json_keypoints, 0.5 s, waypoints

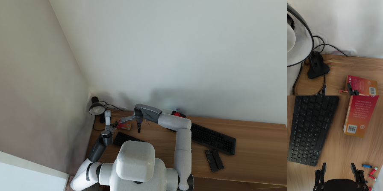R 401 38 107, -4 -2 -100, 100 9 -5, 66. L 410 261 137, 70 10 -71, 14 -99 0, 58. Camera -89 -8 1362, 54 2 -84, 9 -100 3
{"right": {"points": [406.8, 39.4, 226.8, 358.7, 33.8, 108.9, 444.3, 41.2, 105.0]}, "left": {"points": [325.8, 250.0, 222.0, 415.2, 222.9, 137.2, 404.6, 300.0, 137.2]}}

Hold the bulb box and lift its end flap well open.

{"right": {"points": [430.3, 97.5, 217.6, 385.0, 141.7, 106.8, 471.3, 137.6, 103.7]}, "left": {"points": [325.9, 249.9, 222.2, 415.2, 222.7, 137.4, 404.6, 299.8, 137.2]}}
